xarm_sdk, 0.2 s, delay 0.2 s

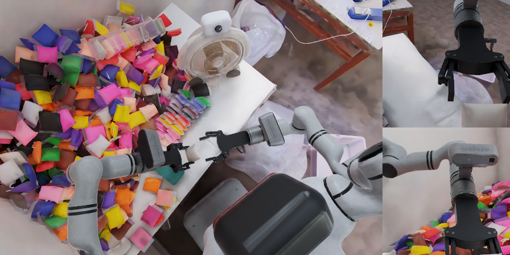R 246 -71 135, 37 93 -3, 93 -37 0, 64. L 269 -8 119, -28 -69 -67, -94 34 4, 47. Camera 180 42 849, 21 -16 -97, -61 -79 0
right.set_servo_cartesian([246.2, -70.8, 134.9, -177.4, -88.0, 65.5])
right.set_gripper_position(850)
left.set_servo_cartesian([269.2, -7.6, 118.8, 176.8, -48.0, -107.4])
left.set_gripper_position(628)

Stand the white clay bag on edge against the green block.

right.set_servo_cartesian([246.2, -70.8, 134.8, -178.9, -88.0, 66.9])
left.set_servo_cartesian([265.7, -14.6, 118.1, 180.0, -52.2, -112.1])
left.set_gripper_position(376)
